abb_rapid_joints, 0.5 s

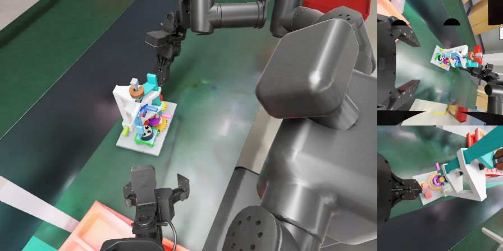R joints -52 -55 53 -95 -14 37 71, 513 -209 116, 5 46 -88, 99 -11 0, 0. L joints -43 102 -59 -153 77 27 2, 297 137 191, 40 -58 -71, -82 -57 0, 108. Camera 101 321 886, 25 -46 -85, -88 -47 0
T_ROB_R: MoveAbsJ [-52.0,-54.6,53.4,-94.9,-14.1,36.5,70.9], vmax, fine, tool0;
T_ROB_R: g_MoveTo 0.0;
T_ROB_L: MoveAbsJ [-42.6,102.1,-59.1,-153.4,77.4,27.5,1.8], vmax, fine, tool0;
T_ROB_L: g_MoveTo 107.8;

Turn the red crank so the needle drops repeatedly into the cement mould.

T_ROB_R: MoveAbsJ [-53.6,-56.8,52.3,-97.4,-15.0,38.3,73.1], vmax, fine, tool0;
